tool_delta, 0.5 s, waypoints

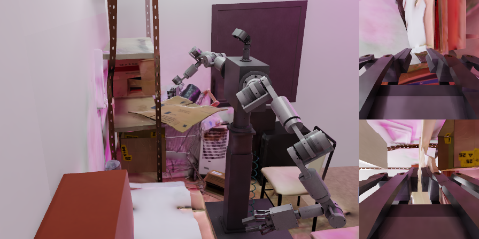R -77 665 2315, -27 1 -96, 1 100 1, 6. L 291 896 1121, -91 38 15, 37 93 -6, 31. Camera 1060, 0 34 94, 100 0 0

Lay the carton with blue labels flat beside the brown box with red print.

R501499499500500500515 L500500500500500500501
